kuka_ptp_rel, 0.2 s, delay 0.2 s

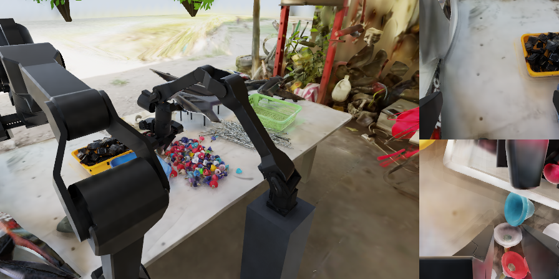R joints 10 130 102 -52 -1 -5, 468 -140 17, 17 5 -98, 27 -96 0, 17. L joints -1 70 74 -44 0 0, 353 224 281, 76 -1 -65, -1 -100 0, 86. Camera -249 292 518, 63 -60 -48, -69 -72 0

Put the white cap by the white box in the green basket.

R: PTP_REL {A1 0.13, A2 -1.04, A3 2.92, A4 -3.96, A5 -0.02, A6 -0.05}
R: GRIP(0.0)
